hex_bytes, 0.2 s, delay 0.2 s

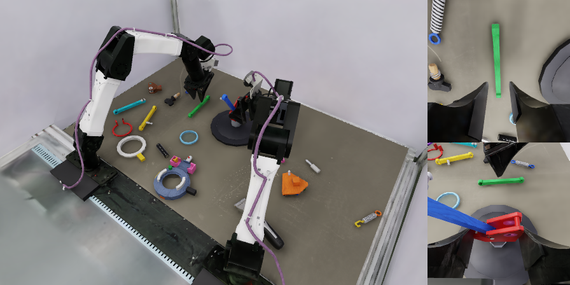R 82 676 800, -77 26 58, 60 0 80, 70. L -66 711 923, 20 94 28, 85 -2 -52, 35. Camera 776, 0 73 68, 100 1 0

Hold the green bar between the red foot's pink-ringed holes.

800800800800800800AA77D98108AA7FD7FB80797C
